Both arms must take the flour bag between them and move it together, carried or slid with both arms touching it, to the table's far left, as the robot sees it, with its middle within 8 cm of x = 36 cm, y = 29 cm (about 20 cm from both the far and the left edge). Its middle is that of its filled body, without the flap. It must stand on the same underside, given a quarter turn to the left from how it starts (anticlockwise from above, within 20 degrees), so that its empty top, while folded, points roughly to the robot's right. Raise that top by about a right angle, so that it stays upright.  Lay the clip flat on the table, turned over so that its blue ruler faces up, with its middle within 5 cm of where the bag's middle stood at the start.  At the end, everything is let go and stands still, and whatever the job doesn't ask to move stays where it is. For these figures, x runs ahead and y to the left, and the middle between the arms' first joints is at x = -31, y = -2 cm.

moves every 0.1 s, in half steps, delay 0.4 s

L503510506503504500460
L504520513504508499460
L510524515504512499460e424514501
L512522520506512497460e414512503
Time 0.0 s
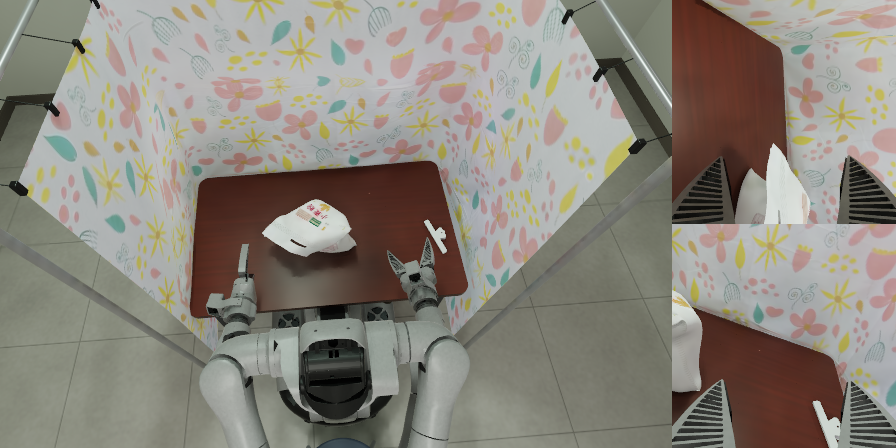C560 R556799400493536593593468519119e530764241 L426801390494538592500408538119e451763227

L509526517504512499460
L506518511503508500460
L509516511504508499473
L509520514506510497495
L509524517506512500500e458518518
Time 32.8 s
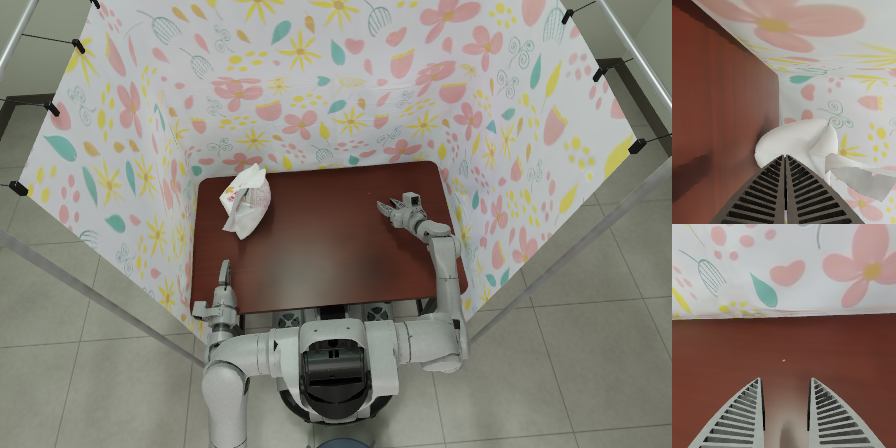C560 R545834463461556573592519535048e569802322 L399830402490513599499401513000e423780242

R572512464494502480500e510500481
R565508465494502483500e508500483
R562504468496502485500e505500483
R553502471497502486500e505500483
R542502474497502489500e505500486
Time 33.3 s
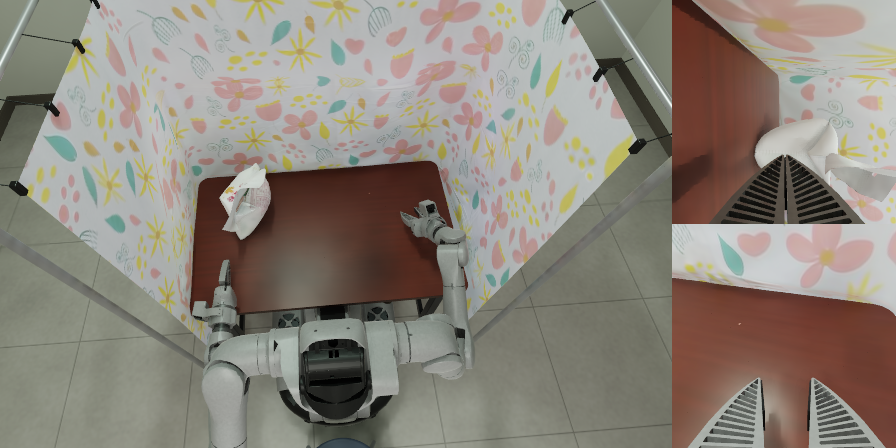C560 R567837454475564572594499534048e572802317 L399830402490513599499401513000e423780242

R532502478497502492500e504500490
R524502484497502494500e503500494
R514500491e501500496
R506500497e501500499
hold
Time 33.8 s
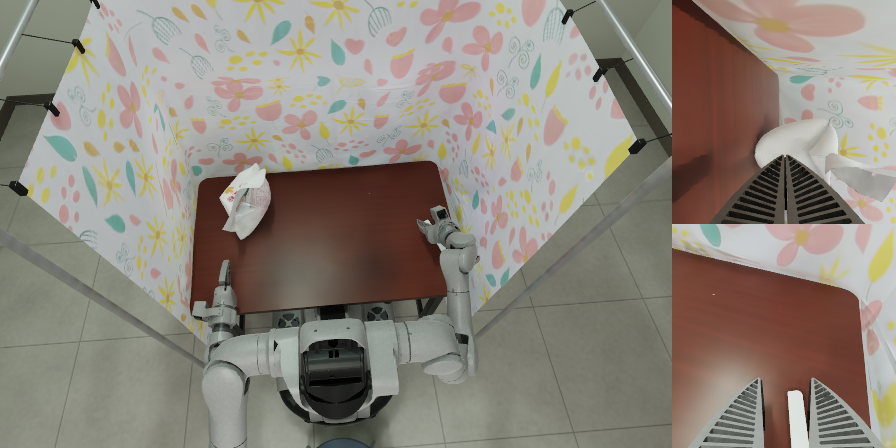C560 R582838447485569570594488532048e573802313 L399830402490513599499401513000e423780242

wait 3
R499504501
R499508504
R499512504
R496508504
R494508506
R494508506
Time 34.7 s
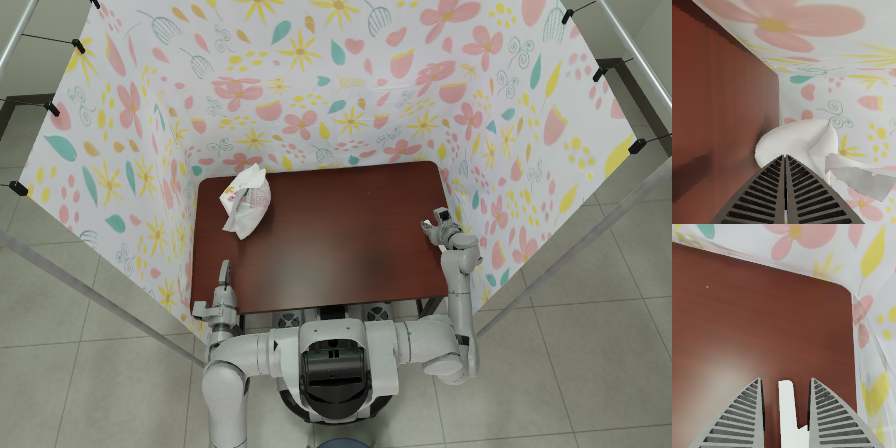C560 R585838445487570570594486531048e574802313 L399830402490513599499401513000e423780242

R493508507
R492506509e482504507
R492506509500500500495e480504509
R490506510501500501495
R493506510
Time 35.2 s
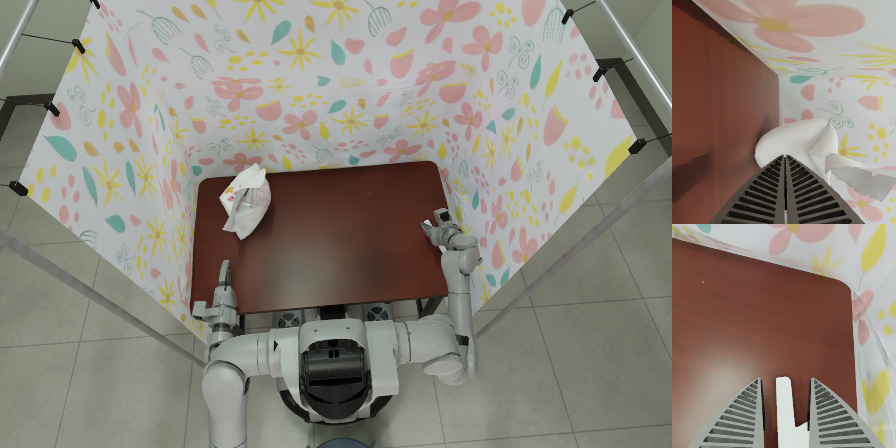C560 R586841446487571570594486531048e573802313 L399830402490513599499401513000e423780242

R496504507
R496504507
R496506510
R496508510
R494504509
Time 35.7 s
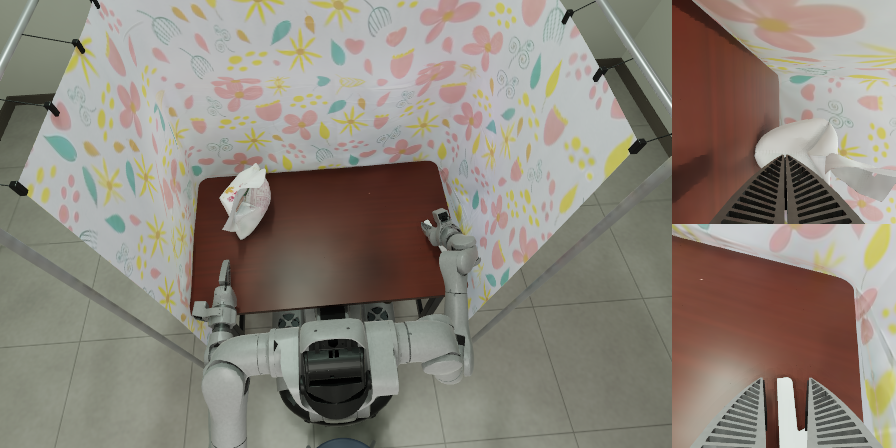C560 R585843447487571570594486531043e570803313 L399830402490513599499401513000e423780242

R493504507
R493506507
R490508507
R492504506
R492504506
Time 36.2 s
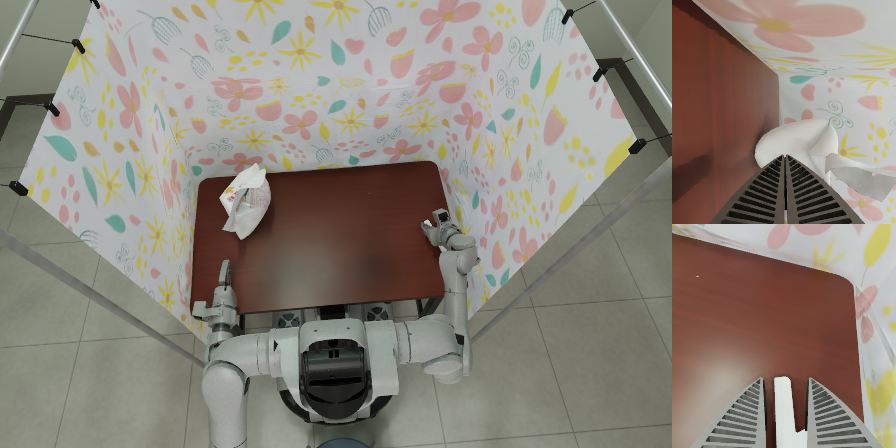C560 R586845448488571570594486531043e570803314 L399830402490513599499401513000e423780242

R492508506e483502506
R490510504e482502505
R500500500
R500500500500500500500
R497506500
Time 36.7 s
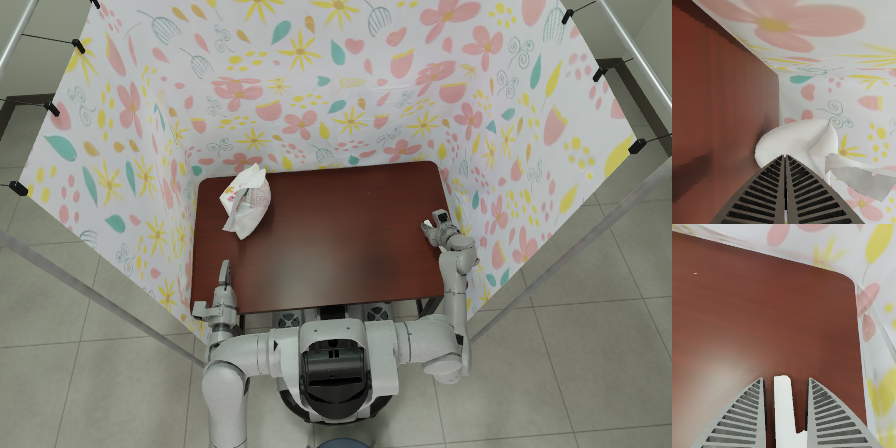C560 R586846448488571570594486531043e569803314 L399830402490513599499401513000e423780242

R496504501
R494504503500500500485
R494506503500500500485
R493506502500498503467
R493506502500498503474
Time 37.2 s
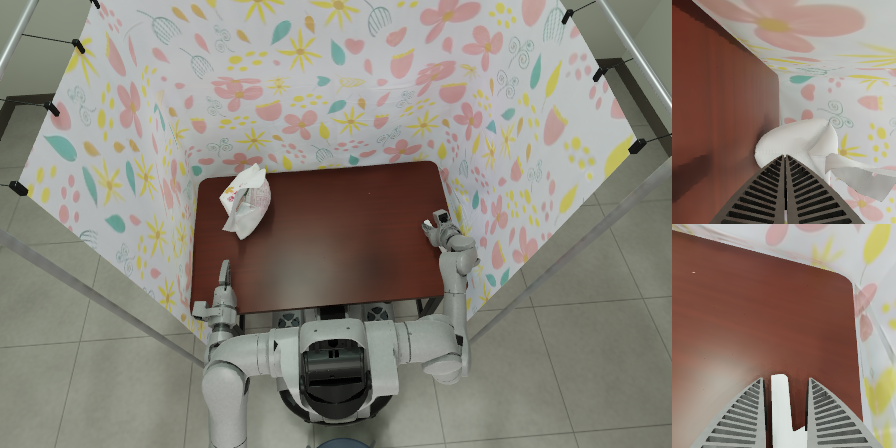C560 R587846448489570570594485531043e569803314 L399830402490513599499401513000e423780242

R494504500500500500484
R494504500500500500484
R493504499499500501484
R493504499
R494504500
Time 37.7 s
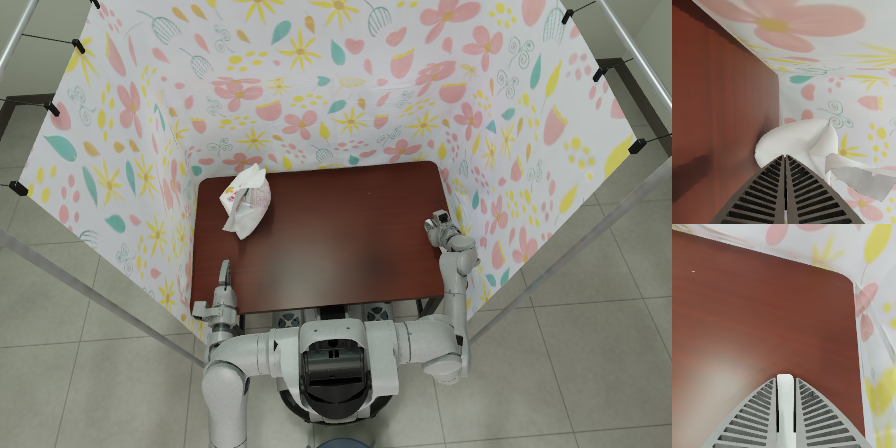C560 R587847448488570570594485531017e569803314 L399830402490513599499401513000e423780242

R494504500
R496504499
R496504499
R490492499500500503490 L507500501499502499514
R487480499503502506490 L516498501500504497507
R487470502504502507490 L521494501
R490470499504502507490 L523494502500504497500
R490470499504502507490 L520494503
R489470500502502507490 L521494501500504497500
R483476500503504508490 L521496501500506497500
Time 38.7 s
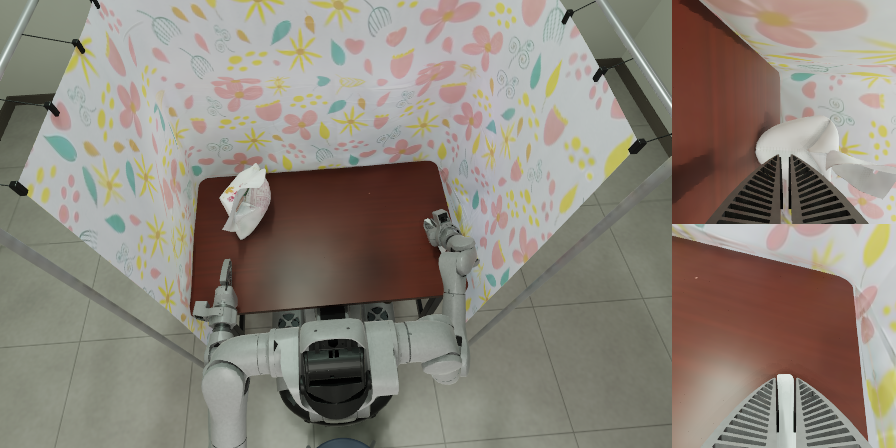C560 R586844448487569571594487530017e568803314 L401831402491514599498401514006e423780242

R477474503506504508490 L520496503
R473478502507504510490 L520496503500504497500
R476482499506504511490e462504496 L520496503
R475484498504504510490e460504498 L520496503500504497500
R472480500506504508490 L518496501
